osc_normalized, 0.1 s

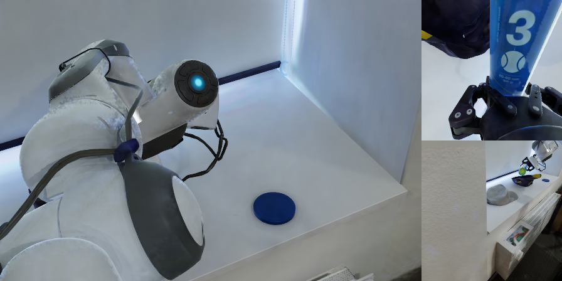R 887 -202 119, 71 11 -70, 60 41 68, 73. Camera -123 -2 919, 73 -24 -64, -32 -95 0

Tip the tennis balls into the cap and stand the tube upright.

[-0.017, -0.032, 0.001, -0.003, -0.004, -0.001, 0.25]
